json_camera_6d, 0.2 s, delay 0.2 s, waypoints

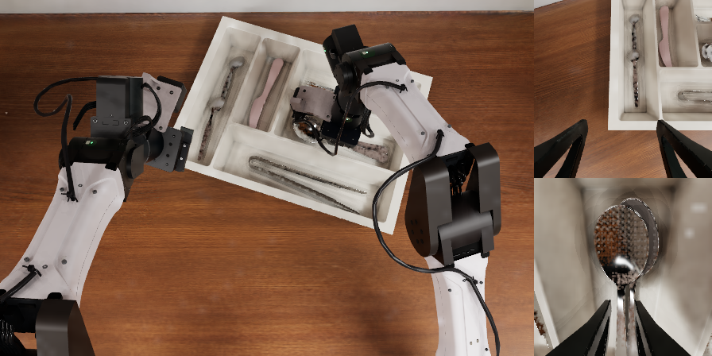R 129 -80 960, -9 33 94, 32 -88 34, 23. L -164 -71 838, 17 -21 96, 95 31 -10, 70. Camera 903, 2 -34 -94
{"right": {"position": [0.129, -0.080, 0.960], "rotation": [-0.942, -0.334, 0.022, 0.321, -0.884, 0.340], "gripper": 0.023}, "left": {"position": [-0.164, -0.071, 0.838], "rotation": [0.274, -0.929, -0.248, 0.946, 0.307, -0.101], "gripper": 0.070}}

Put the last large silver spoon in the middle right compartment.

{"right": {"position": [0.129, -0.083, 0.956], "rotation": [-0.941, -0.338, 0.027, 0.327, -0.883, 0.337], "gripper": 0.024}, "left": {"position": [-0.164, -0.071, 0.838], "rotation": [0.270, -0.931, -0.246, 0.949, 0.301, -0.095], "gripper": 0.070}}
